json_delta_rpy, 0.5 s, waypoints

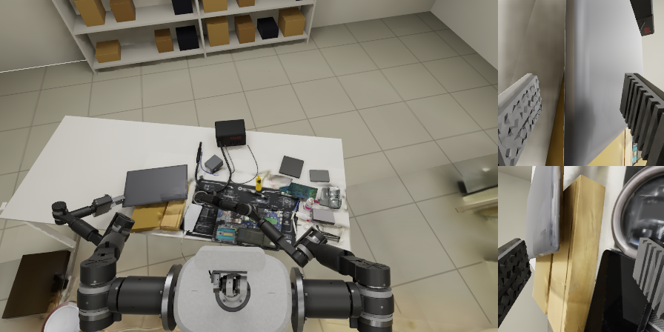R 536 224 93, 39 81 -43, 7 -50 -86, 60. L 530 671 84, 60 -66 -45, 7 -51 86, 47. Camera -108 -47 1428, 54 1 -84, 2 -100 0

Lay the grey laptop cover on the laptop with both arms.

{"right": {"position": {"x": 0.3, "y": 0.2, "z": 1.7}, "rotation": {"roll": 0.1, "pitch": -0.2, "yaw": 0.0}}, "left": {"position": {"x": 2.0, "y": -13.9, "z": -4.2}, "rotation": {"roll": -1.2, "pitch": -0.5, "yaw": 0.3}, "grip": 0.05}}
